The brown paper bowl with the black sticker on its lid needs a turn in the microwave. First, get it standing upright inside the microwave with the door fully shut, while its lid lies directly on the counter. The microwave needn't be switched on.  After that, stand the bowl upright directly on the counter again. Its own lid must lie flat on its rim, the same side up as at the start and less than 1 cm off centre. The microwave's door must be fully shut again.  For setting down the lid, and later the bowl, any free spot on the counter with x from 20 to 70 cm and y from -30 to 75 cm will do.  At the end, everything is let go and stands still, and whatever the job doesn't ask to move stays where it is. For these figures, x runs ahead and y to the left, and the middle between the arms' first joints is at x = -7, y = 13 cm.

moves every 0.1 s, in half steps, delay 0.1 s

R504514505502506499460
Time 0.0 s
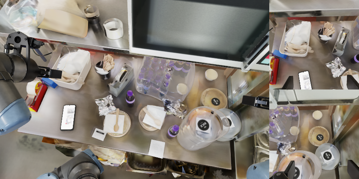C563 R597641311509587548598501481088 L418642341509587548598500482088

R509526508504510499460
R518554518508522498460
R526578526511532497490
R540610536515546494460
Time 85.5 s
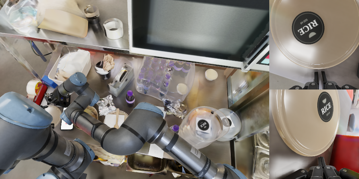C563 R365757358426565483436424487000 L375758315502600500598498520008

hold
hold
hold
hold
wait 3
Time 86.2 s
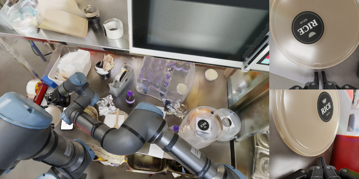C563 R365757358426565483436424487000 L375757314502600500598498520008

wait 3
R500496500 L498498501
R500492500 L498494501
R501484502 L498486501
R501476502 L498478499
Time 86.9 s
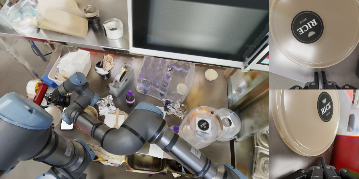C563 R365757358426565483436424488000 L375757314502600500598498520008

R514470498497504497500 L504460505502502501500
R527462494494506493500 L509446510507504502500
R550458485486512488500 L520422519511506503500
R569454479480518483500 L529404527515508502500
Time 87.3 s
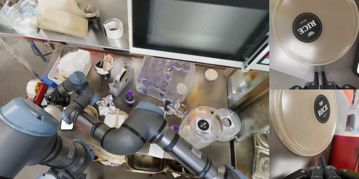C563 R367754357427566483434425490000 L376752315502600502598498519008

R592448466471526479500 L540374536520510503500
R608442457465534475500 L548348542522512504500
R622438447457542475500 L556328548526514505500
R630436440451548477500 L561314551528514504500
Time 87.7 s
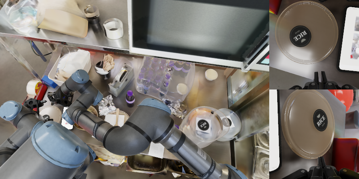C563 R378748353432571482427432507000 L381737319501600509599498515008

R635438435446552481500 L564306552530516503540
R638440432444556486500 L566300553530516503540
R632446431443556492530 L565306551530516502540
R627452431443556498530 L563312550528516502540
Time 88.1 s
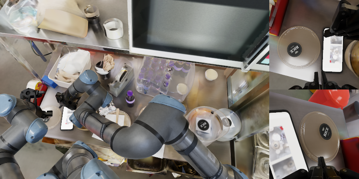C563 R394742345434572481427443537000 L388714326501598522600498508022

R621462430445558504530 L562318548527514500528
R617470432446560508530 L560320547527514500515
R609478432452562512515 L558328547525514501500
R603484432454562514500 L557332545525512501500
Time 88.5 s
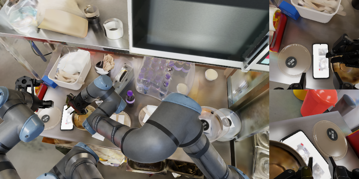C563 R409738337428567482440454566030 L395693332502595532600497502050

R591488433461560516500 L552344543523512501500
R581490434465560517500 L549354540521510502500
R568492436471560515500 L547364538519510501500
R558494435475560514500 L546372536517510501500
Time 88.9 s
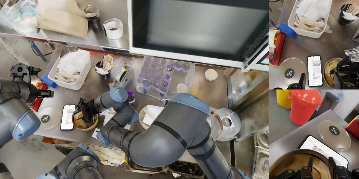C563 R419738329421560491462463585030 L401675337503591541600498497051

R547492434476562511500 L546376536517510501500
R541492434478564511500 L547376538515508502500
R532492434482562510500 L544384537515508502500
R527490438483560507500 L542390535513508502500
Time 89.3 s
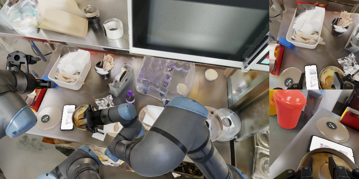C563 R425738321418557506487471595030 L406660342504588547600499493051

R520490448487550506500 L536408531511506501500
R515490458489542505500 L530426524509504502500
R510490472493528504500 L520450517504504501500
R505492482495518504500 L514468511
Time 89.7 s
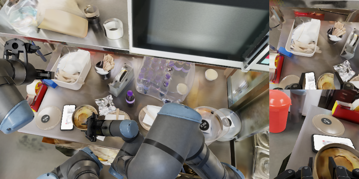C563 R427738315420557520507476597030 L410649345505586551600500491051

R503492491499510502500 L506482505
R501494496 L503490503
R499494498 L502496499
R499494498 L500498500
